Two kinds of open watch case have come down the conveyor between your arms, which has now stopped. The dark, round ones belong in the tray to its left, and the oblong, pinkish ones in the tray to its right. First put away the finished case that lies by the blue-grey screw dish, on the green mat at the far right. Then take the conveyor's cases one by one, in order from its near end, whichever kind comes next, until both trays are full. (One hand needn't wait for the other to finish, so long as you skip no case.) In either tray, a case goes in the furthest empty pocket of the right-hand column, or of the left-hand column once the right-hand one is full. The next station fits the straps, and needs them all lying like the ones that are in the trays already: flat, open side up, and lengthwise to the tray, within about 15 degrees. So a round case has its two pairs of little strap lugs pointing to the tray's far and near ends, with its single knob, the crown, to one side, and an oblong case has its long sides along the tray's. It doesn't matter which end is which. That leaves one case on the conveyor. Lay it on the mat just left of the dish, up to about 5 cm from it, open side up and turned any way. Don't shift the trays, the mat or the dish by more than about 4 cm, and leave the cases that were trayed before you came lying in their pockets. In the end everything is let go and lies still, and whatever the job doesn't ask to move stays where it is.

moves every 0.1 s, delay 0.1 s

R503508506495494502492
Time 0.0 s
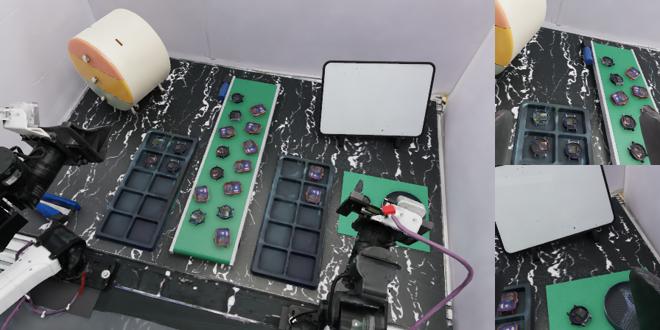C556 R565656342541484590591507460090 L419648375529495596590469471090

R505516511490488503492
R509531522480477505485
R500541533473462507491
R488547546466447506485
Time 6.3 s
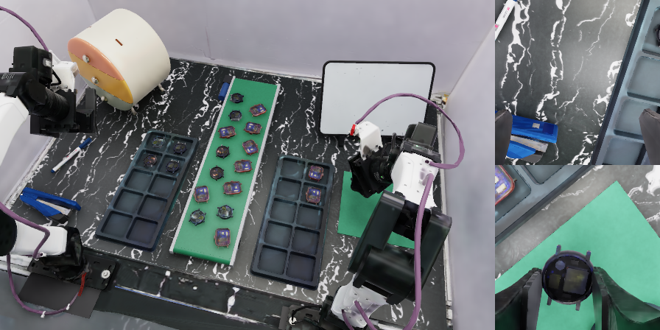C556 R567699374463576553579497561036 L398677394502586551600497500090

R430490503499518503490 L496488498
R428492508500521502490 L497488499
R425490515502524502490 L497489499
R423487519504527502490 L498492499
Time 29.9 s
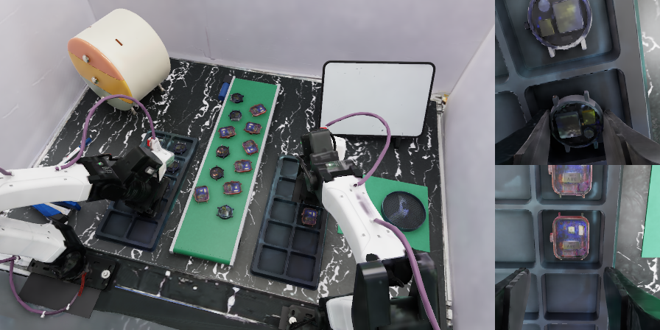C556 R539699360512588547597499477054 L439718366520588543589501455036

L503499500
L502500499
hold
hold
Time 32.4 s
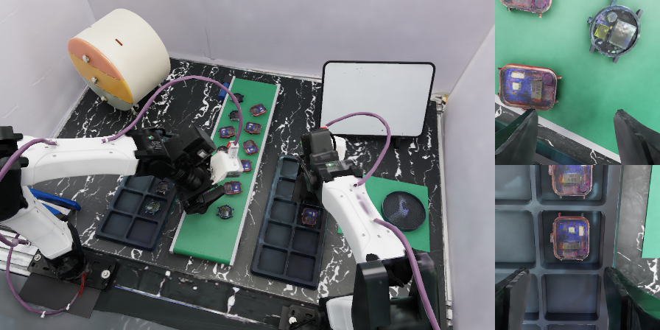C556 R539699360512588547597499477054 L475704360543589511525499403054

L540501492501533495500
L526494495501521494500
L515489497501512494500
L512488498500507495500
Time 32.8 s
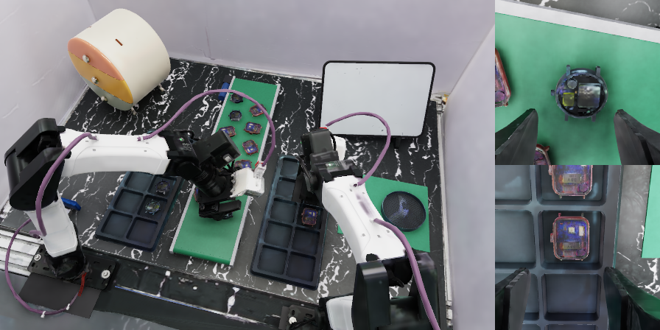C556 R539699360512588547597499477054 L485709358544590497497499400054

L511489499500505495500
L511489499500504495500
L509490499500503496500
L506494499500502498500
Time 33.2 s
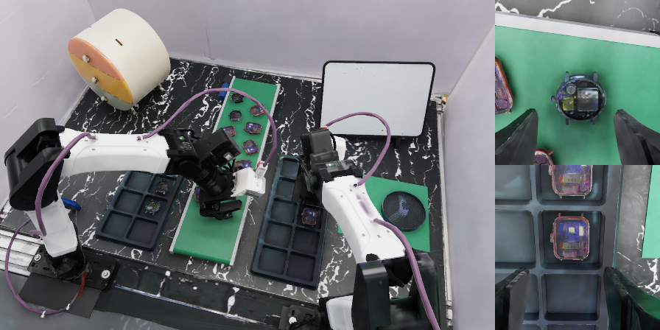C556 R539699360512588547597499477054 L486707358547588495492499400054

L503496499
hold
hold
L498502500
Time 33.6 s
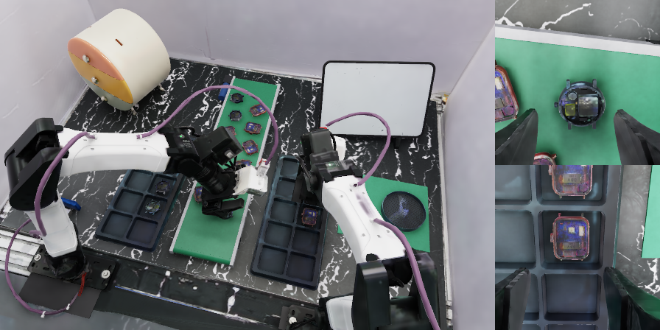C556 R539699360512588547597499477054 L488705358549587495490500400054

L498502500
L498502500
L498502500
L498502500
L498502500
L499502500
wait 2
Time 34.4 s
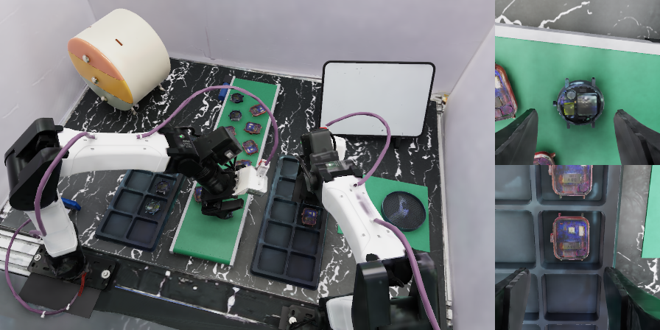C556 R539699360512588547597499477054 L488706358548587495490499401054

L499506499
L499510499
L499515498
L499520497
L498521497
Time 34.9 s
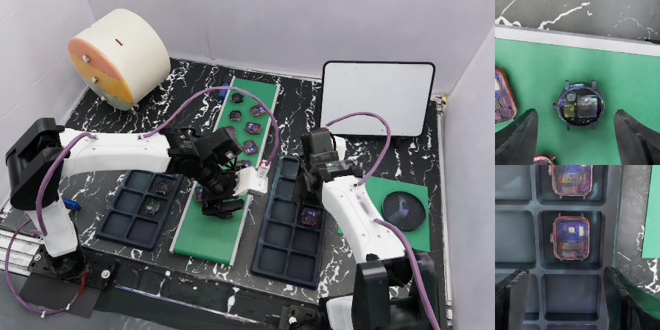C556 R539699360512588547597499477054 L488707358548587494490499401054

L498518498
L499512500
L499508501
L498507500
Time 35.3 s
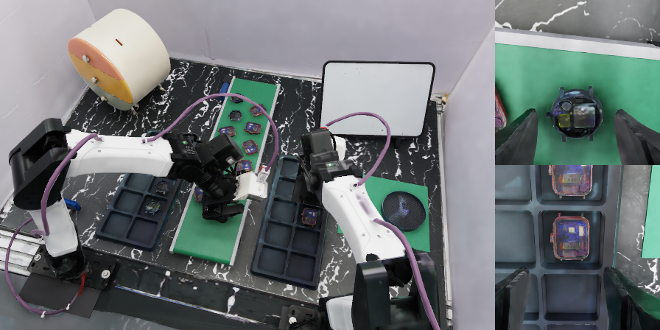C556 R539699360512588547597499477054 L488710357548588494489499401054

L497508499
L497508499
L496508499
L497506499
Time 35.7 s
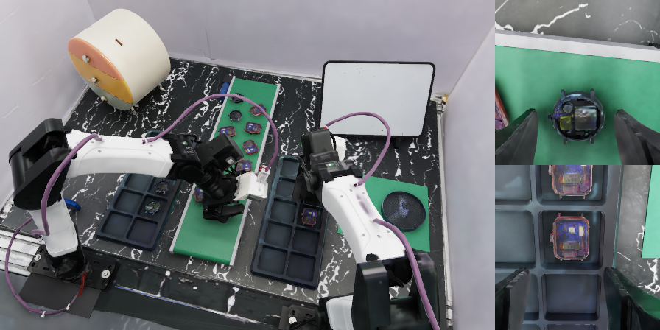C556 R539699360512588547597499477054 L488710357548588494489499401054

L499503500
hold
hold
hold
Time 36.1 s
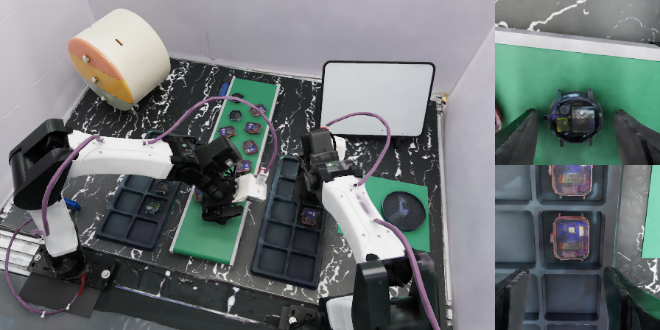C556 R539699360512588547597499477054 L488712357548588494490499401054

hold
hold
L499500500500501500469
L499500500500501500469
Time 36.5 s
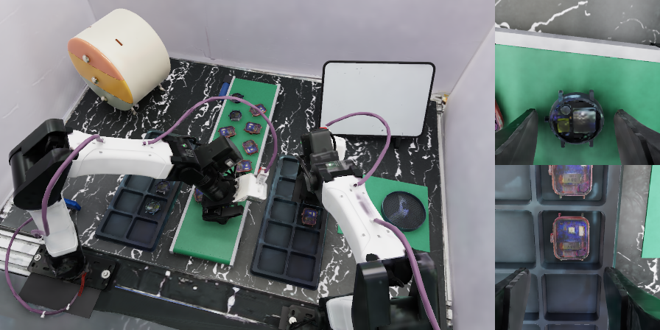C556 R539699360512588547597499477054 L488712357548588495490499400050

L499500500500501500477
L499500500500501500487
L499500500500501500487
L499500500500501500487
L502483501501500498490
L504466502502500496490
L491457501502490496490
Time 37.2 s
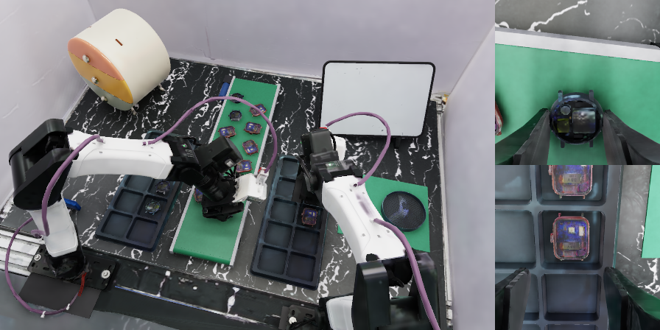C556 R539699360512588547597499477054 L488712357548588494490499400037

L478449500502480495490
L456449497502462495490
L435460494500447496490
L415480491496433499490
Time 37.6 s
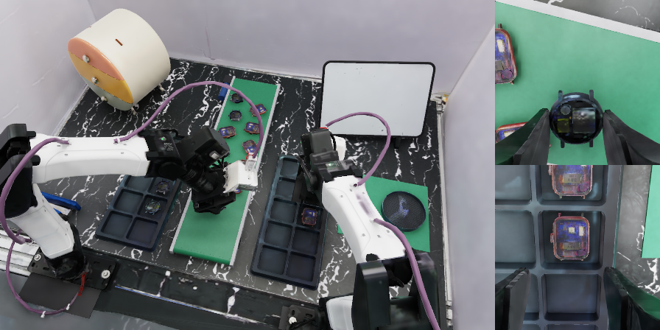C556 R539699360512588547597499477054 L481699356552585506508502400037

L407491491495425500490
L407500493495422500490
L408506494496422501490
L421519496497432502490
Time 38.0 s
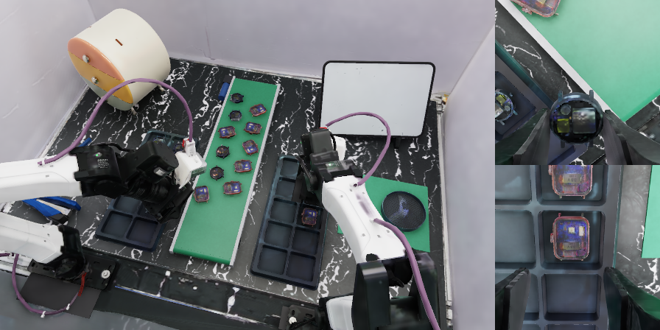C556 R539699360512588547597499477054 L455695351542585533565497424037

L431529498498441503490
L453538500500460504490
L472539503501474504490
L487531505502486503490
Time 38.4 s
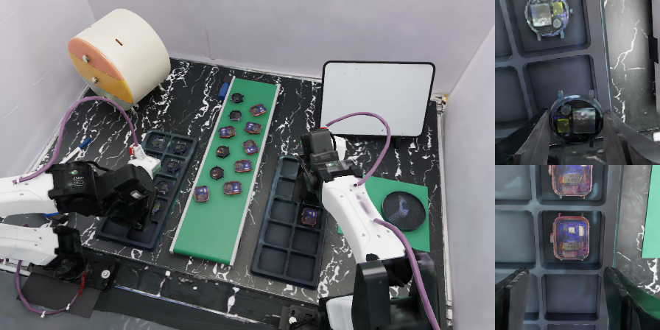C556 R539699360512588547597499477054 L436705349519588544594498465037

L497522507503491501490
L503510508504494499490
L504502508505496498490
L503498508505497498490
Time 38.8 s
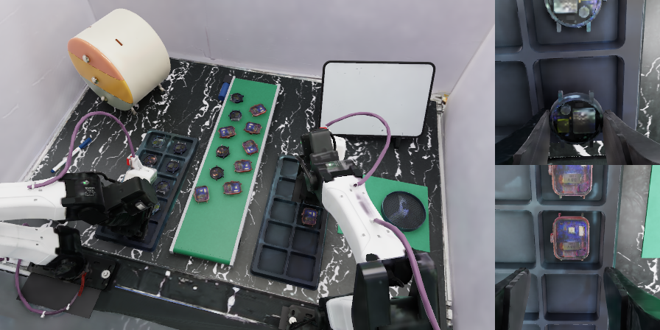C556 R539699360512588547597499477054 L434713348513589544596501471037

L501497507504497499490
L499498506504497500490
L499497506504497500490
L499498506503498500490
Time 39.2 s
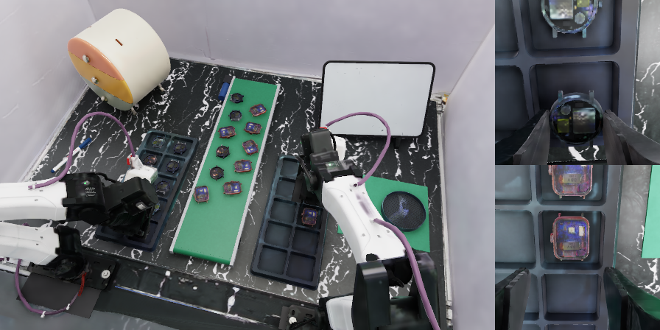C556 R539699360512588547597499477054 L434713349513588545596500472037

L499498504
L500498502
hold
hold
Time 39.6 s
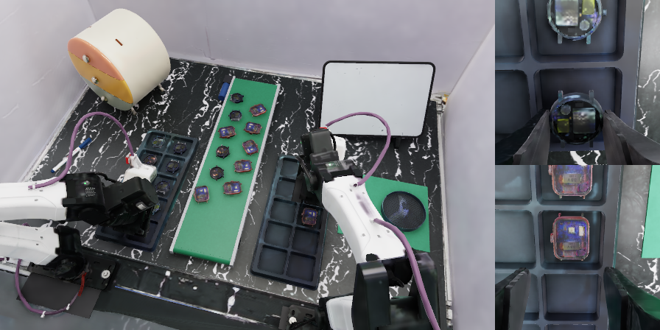C556 R539699360512588547597499477054 L434713350512587547596501474037

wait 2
L501504500
L501508499
L501513499
L500517499
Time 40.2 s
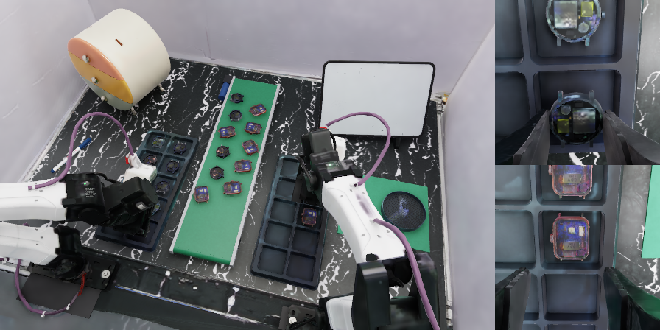C556 R539699360512588547597499477054 L435713350513587548596500474037

L500515499
L501512500
L502507500
L502505500
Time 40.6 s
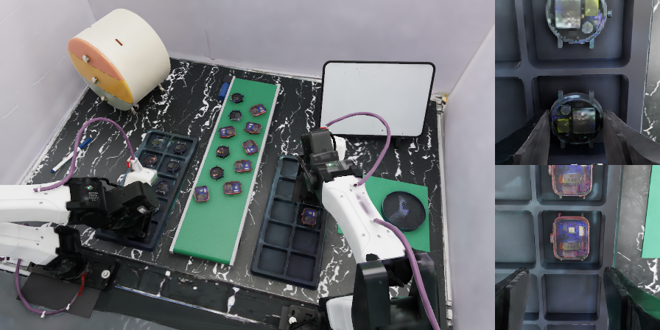C556 R539699360512588547597499477054 L434716350513587548596500474037

L501504499
L500504499
L499504499
L499504499
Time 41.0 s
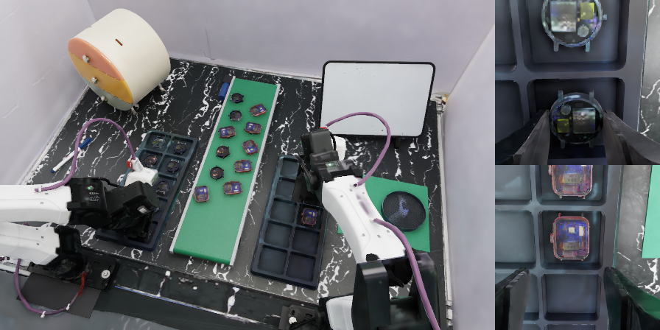C556 R539699360512588547597499477054 L435716350513587548596500474037

L499504499
L499503499
hold
hold
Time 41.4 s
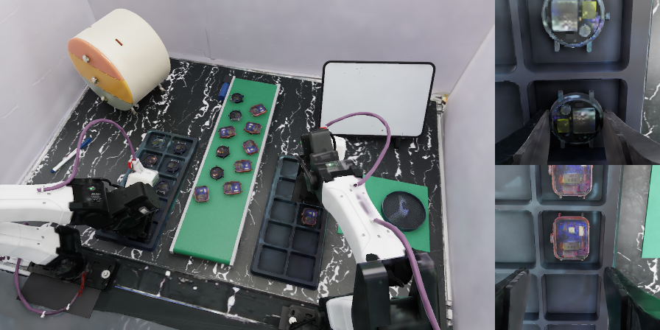C556 R539699360512588547597499477054 L435717350513587548596501474037

hold
hold
R487500502500497501500 L500500499500500500514
R474500504500495501500 L500500499500500500509
R449500509500491500500 L500500499500500500507
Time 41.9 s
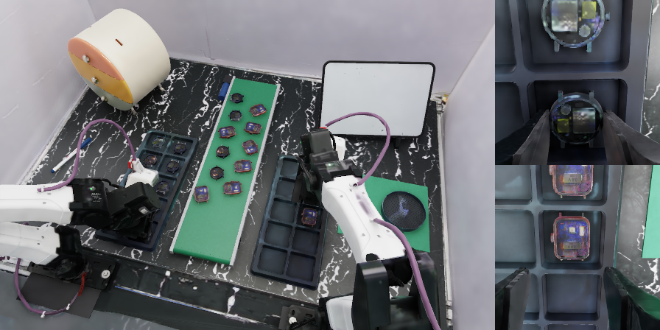C556 R538699360511588547598499478054 L435717350513587548597500474042

R432499513500489500500
R417498516501488500500 L502482500501500499500
R412499517501489501500 L504464501502500496500
R410502517501489501500 L497448513502501496500
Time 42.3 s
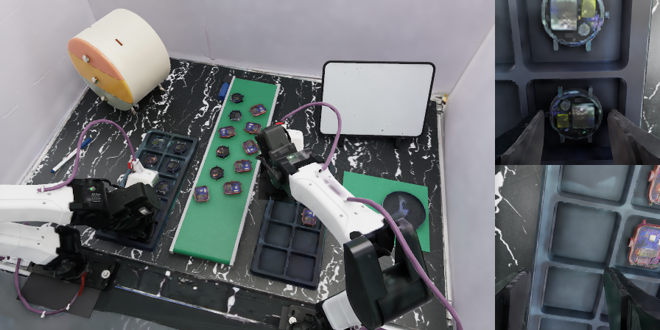C556 R519699364504588547600499493054 L435717350513587548597500474045

R409504518501489500500 L490438526503502496500
R415509516501490500500 L472445543503504501509
R420512514501490500500 L460456551501507506509
R439512510500492499500 L458471555499512507507
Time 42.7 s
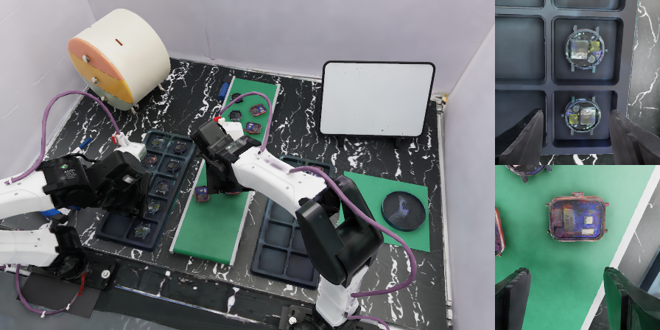C556 R485701370494588547599500512054 L431701360515584553598495480050

R451510509500494499500 L464479556499517506500
R473505506 L476487550499520503500
R490502502 L487489546501521500500
R501500498 L499489533504518498500
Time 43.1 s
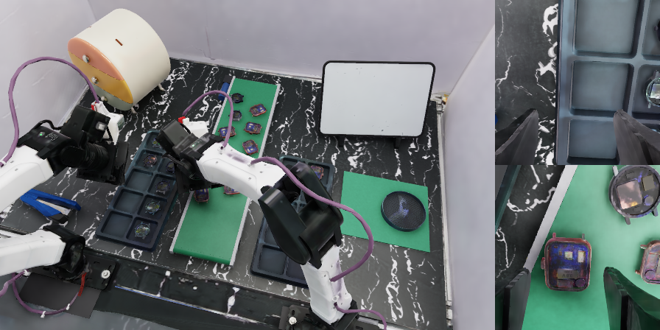C556 R469705373490588547598500520054 L417697374508587549598501482053

R504499497 L506485522506515496500
R504499498 L510483515507511496500
R504499498 L509484512506508496500
R503499498 L508485511506505496500
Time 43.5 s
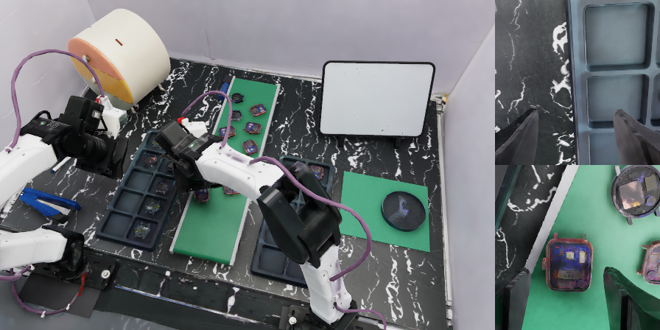C556 R469705373491588547598500520054 L415698380512589545596502470053

R502499499 L507485511506504496500
L506487510505503497500
L504491507504502498500
R499498500 L501496503
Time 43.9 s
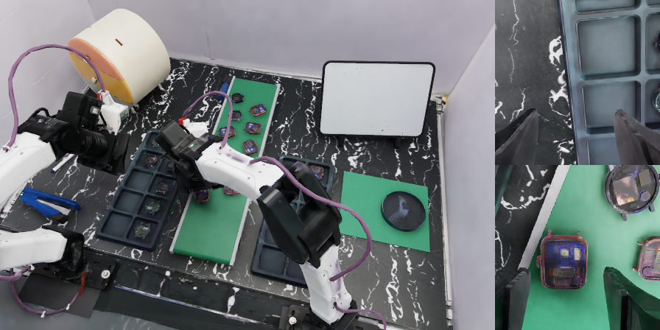C556 R470705373492588546598499519054 L417695382517586548594500467053

R499498500
R499498500
hold
hold
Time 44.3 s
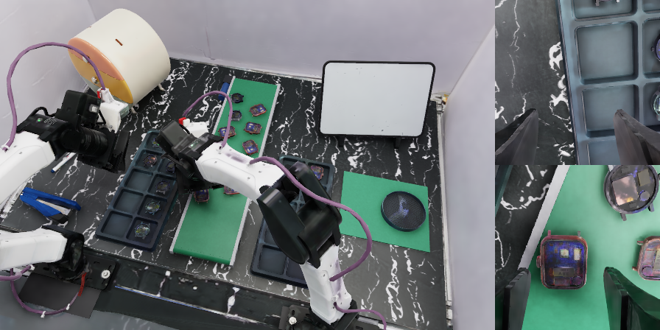C556 R470705373492588547598499519054 L417694383518585549594500466053

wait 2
L499501499
L499502499
L499502499
L499502499
L499502499
L499501499
L499502499
L500502499
L500501499
L499501499
R499504499 L500501499
R498510498
R498515498 L500501499
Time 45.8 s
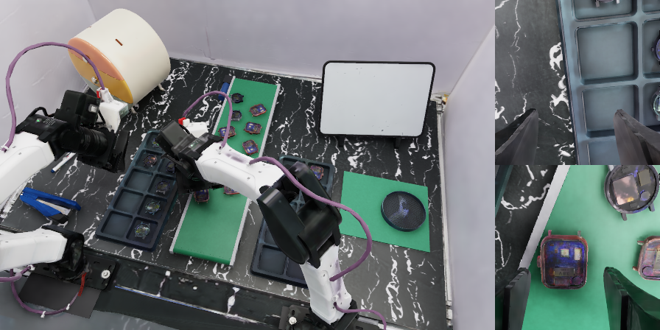C556 R470705373492588547598499519054 L417694383518585549594500466053

R499520497
R502522497 L500501498
R503521498 L500501498
R502516499 L500501499
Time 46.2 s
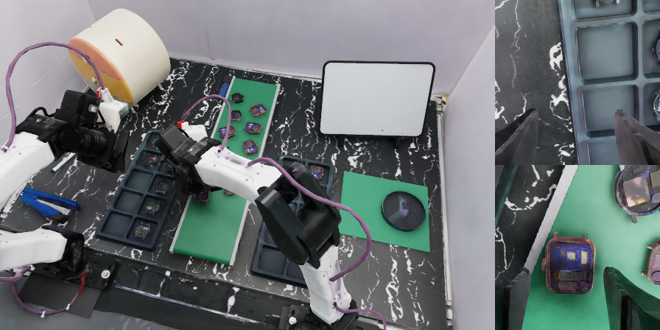C556 R469707372491588547598500520054 L417694383518585549594500466053

R502515499
R503514498
R504514497
R504515497
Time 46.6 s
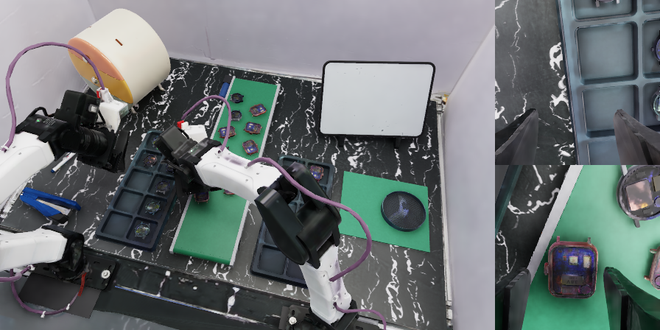C556 R468707373490587548598500520054 L417694383518585549594500466053

R504515497
R504513497
R503511498
R502508499
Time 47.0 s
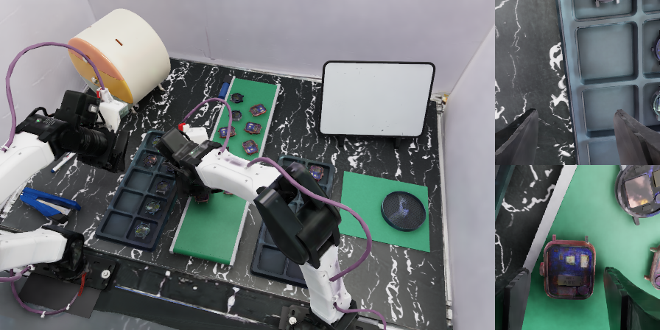C556 R469709372491587548598500520054 L417694383518585549594500466053

R501507500
R501504500
hold
hold
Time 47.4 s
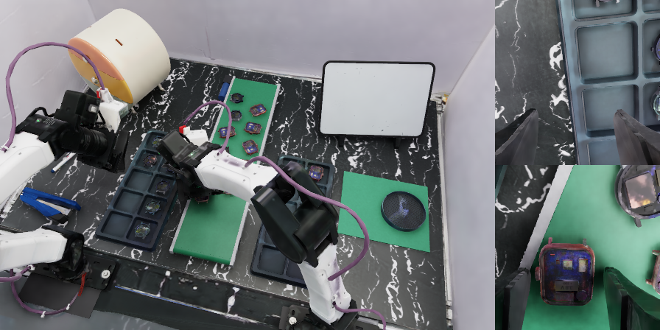C556 R469711372492588547598499519054 L417694383518585549594500466053

hold
hold
R500499500501499500469
R500499500501499500469
R500499500500499500477
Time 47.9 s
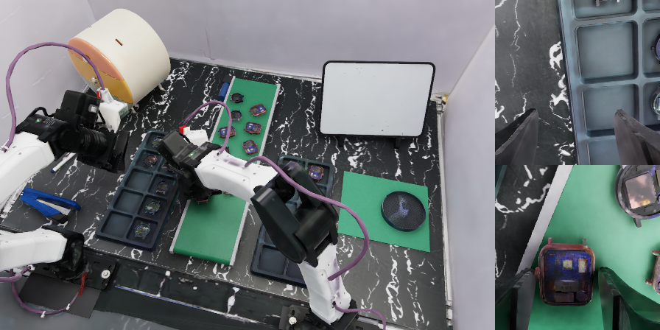C556 R469711372492588547598499519046 L417694383518585549594500466053

R500498500500499500488
R500498500500499500488
R500498500500499500488
R498480501502500502490
R496461503503500504490
R506452499503501504490
R516444495503503504490
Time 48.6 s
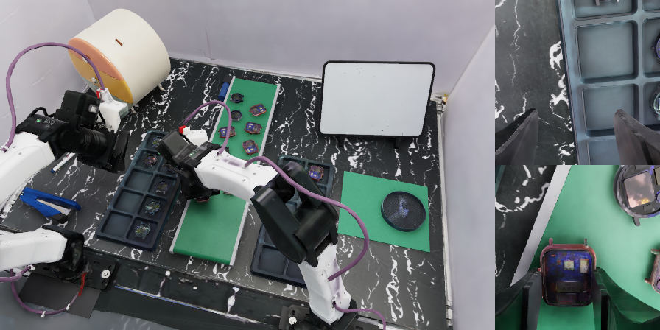C556 R469710372492588547598498519036 L417694382518585549594500466053

R536446486503507504490
R550454479502509503490
R570472472501514501490
R581486470499517500490
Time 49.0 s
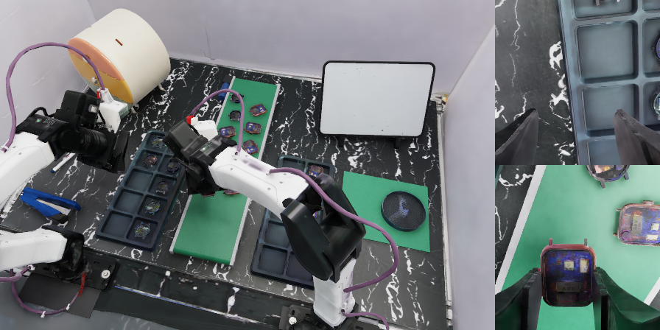C556 R474697368490586550598502518036 L417694382518585549594500466053

R586494469499519500490
R586495468500519500490
R584498469501519501490
R582501469501518501490
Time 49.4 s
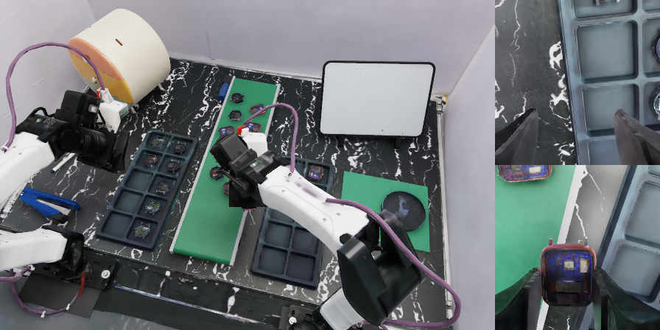C556 R503695357499587550600501500036 L417694382518585549594500466053

R575515471500516500490
R569527472499514499490
R553538476497509499490
R539541483497506500490
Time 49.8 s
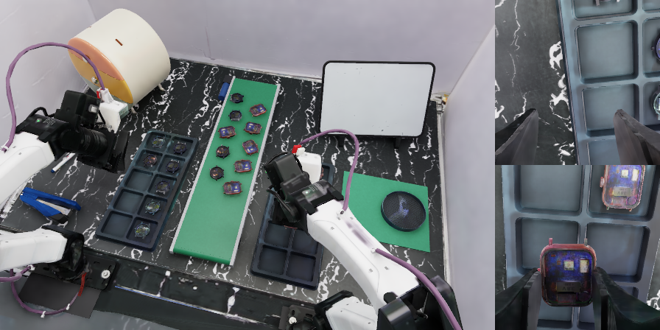C556 R528700347510586549598500481036 L417694382518585549594500466053

R518532493
R505524501500499502490
R497511506502498503490
R495503508503498503490
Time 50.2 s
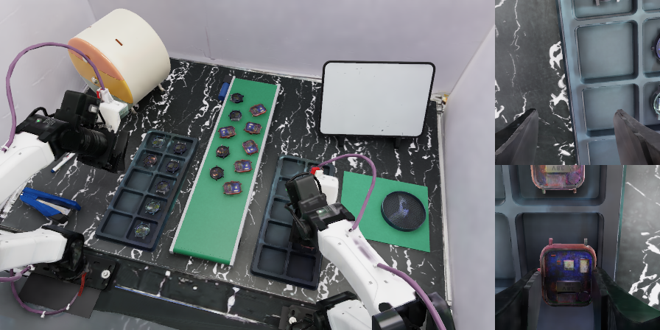C556 R536711342514588545597496476036 L417694382518585549594500466053

R496500506502499503490
R497501504
R498501502
R498501501
